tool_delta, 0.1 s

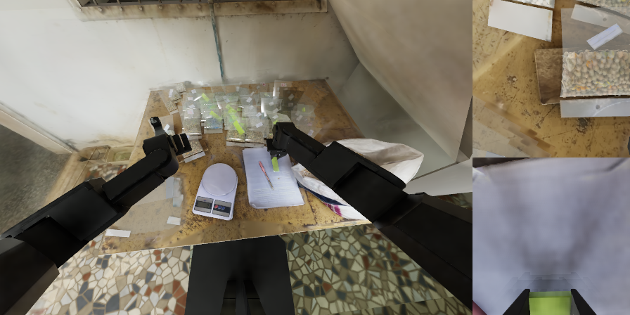R 180 605 360, -1 99 -12, 100 1 0, 24. L -250 487 323, -22 85 49, 91 0 42, 99. Base. Camera 642, 0 86 51, 100 0 0

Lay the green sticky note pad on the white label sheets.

R490492513499501492476 L500500500500500500501 B500500500
